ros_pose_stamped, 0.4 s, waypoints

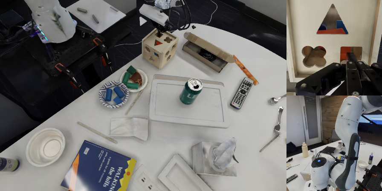R 307 380 132, 0 -1 -100, -100 -5 0, 0. Camera 693 -178 728, -30 34 -89, 74 68 1
pose: {position: {x: 0.3070, y: 0.3796, z: 0.1316}, orientation: {x: 0.724, y: -0.690, z: 0.004, w: 0.002}}
gripper: {position: 0.0000}

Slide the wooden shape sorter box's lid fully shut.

pose: {position: {x: 0.3058, y: 0.3815, z: 0.1322}, orientation: {x: 0.722, y: -0.692, z: 0.002, w: 0.002}}
gripper: {position: 0.0004}
